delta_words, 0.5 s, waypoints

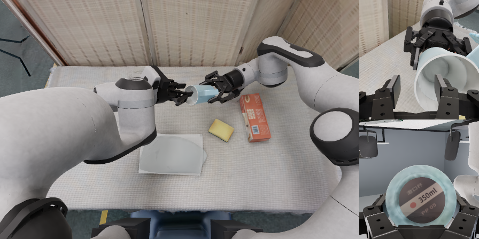R 102 659 404, -88 0 -47, 47 0 -88, 66. L 19 623 398, 76 50 41, 55 -16 -82, 40. Camera 852, 0 92 40, 100 0 0

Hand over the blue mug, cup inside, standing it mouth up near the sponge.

R right 0 tipaway 0 close 40 L right 1 tipaway 0 close 4
